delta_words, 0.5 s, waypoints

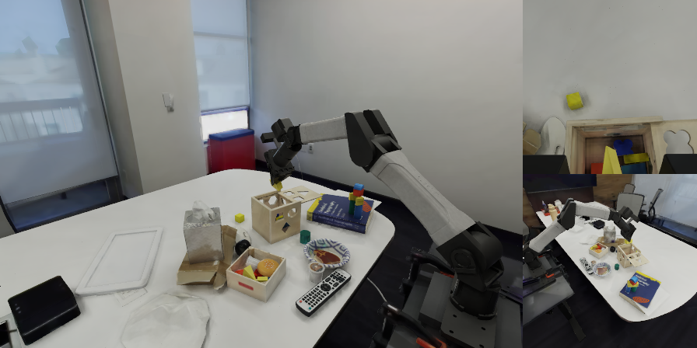R 44 387 924, -36 72 60, 87 2 49, 18. Camera 602, -1 36 93, 100 2 0

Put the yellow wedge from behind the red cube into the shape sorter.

R down 75 away 10 tipnear 1 ccw 8 tipright 2 close 15
